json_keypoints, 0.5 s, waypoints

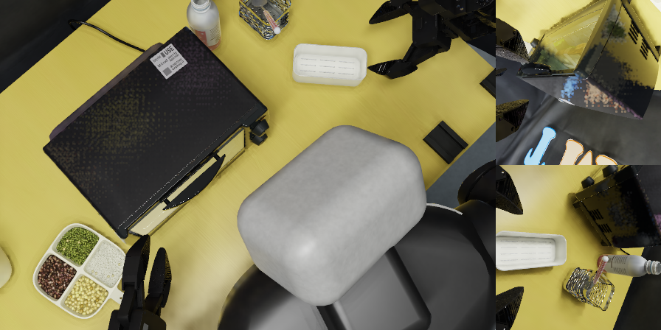R 384 -319 142, 35 61 -71, 86 -51 -1, 92. L 199 205 250, 80 -50 -33, 45 14 88, 50. Camera 92 85 1173, 17 -8 -98, -44 -90 0
{"right": {"points": [341.2, -392.8, 227.2, 335.4, -291.0, 142.7, 432.1, -347.6, 142.2]}, "left": {"points": [102.6, 264.9, 290.0, 214.8, 210.4, 280.9, 182.9, 200.5, 219.0]}}

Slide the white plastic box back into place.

{"done": true}
